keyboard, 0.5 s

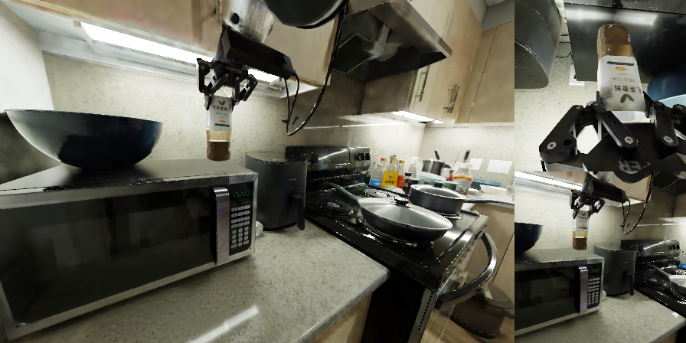R -102 -69 446, -39 74 56, -82 -1 -57, 56. Camera 383, 1 21 98, 100 -5 0

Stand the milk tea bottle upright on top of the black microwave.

> x39
